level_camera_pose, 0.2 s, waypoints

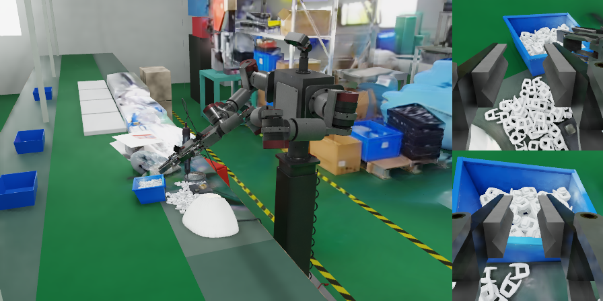R -299 739 1764, -79 60 -15, -17 1 98, 21. L -182 635 1656, -78 62 13, 13 -5 99, 31. Camera 869, 0 34 94, 100 0 0
R425685691421560485483501598021 L455659664422562513513495599031

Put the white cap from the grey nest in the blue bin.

done
